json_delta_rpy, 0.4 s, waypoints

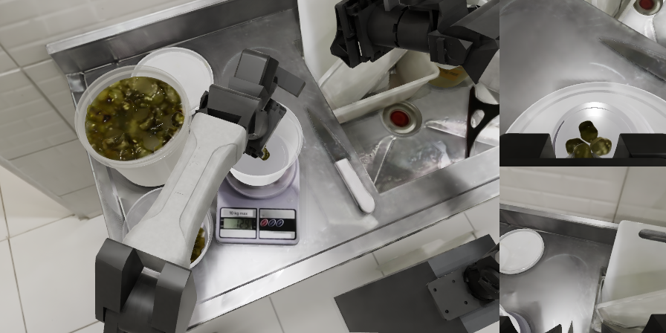R 440 -222 220, 78 21 -59, 25 -97 0, 46. L 384 -23 81, 28 -34 -90, -83 -56 -4, 18. Camera 84 99 764, 35 -14 -92, -38 -93 0

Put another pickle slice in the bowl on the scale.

{"right": {"position": {"x": -0.1, "y": 0.0, "z": 0.2}, "rotation": {"roll": 0.0, "pitch": -0.1, "yaw": 0.0}, "grip": 0.61}, "left": {"position": {"x": 0.3, "y": -6.5, "z": 4.9}, "rotation": {"roll": 0.2, "pitch": -0.9, "yaw": 0.0}, "grip": 0.52}}
